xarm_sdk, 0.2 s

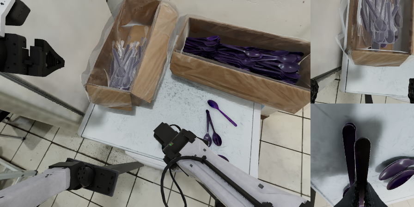R 170 -104 43, 15 -36 -92, 97 -15 22, 8. L 270 322 361, 46 2 -89, 4 -100 -1, 94. Camera 131 -10 613, 31 18 -93, 22 -97 -11
right.set_servo_cartesian([169.6, -103.8, 43.5, 166.8, 19.0, 77.0])
right.set_gripper_position(71)
left.set_servo_cartesian([270.1, 321.6, 360.6, -179.5, -27.3, 1.9])
left.set_gripper_position(850)

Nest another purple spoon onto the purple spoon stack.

right.set_servo_cartesian([162.4, -105.6, 30.6, 169.4, 21.0, 77.4])
right.set_gripper_position(0)
left.set_servo_cartesian([270.0, 321.6, 360.8, -179.5, -27.3, 1.9])
